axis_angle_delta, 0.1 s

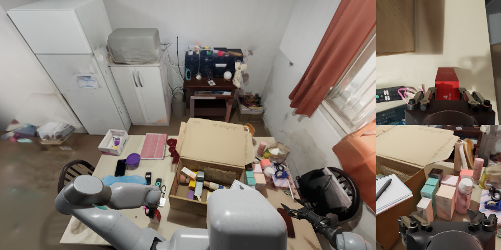R 294 -456 305, 75 30 -60, 36 -93 -2, 89. L 247 313 142, -1 6 -100, -99 16 2, 39. Camera -67 71 1271, 70 4 -72, 5 -100 -2

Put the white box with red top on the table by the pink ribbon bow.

left position: 0.0 0.1 -2.0; rotation: -0.29 -0.93 0.21 1.0; gripper: 0.0
